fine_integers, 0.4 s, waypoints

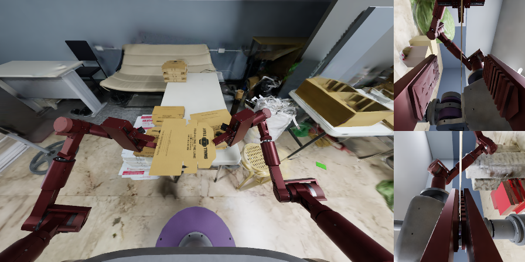R 424 -81 283, -53 85 -1, 0 -1 -100, 1. L 422 167 278, -24 -97 0, -1 0 100, 39. Camera 185 -2 637, 63 -1 -77, 0 -100 1
42356,-8071,28274,-15389,-4392,4422,99,42200,16655,27821,15607,-1955,-1804,3905

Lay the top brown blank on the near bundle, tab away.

42348,-8119,28355,-15344,-4377,4390,0,41778,15254,27822,15704,-1950,-1837,0
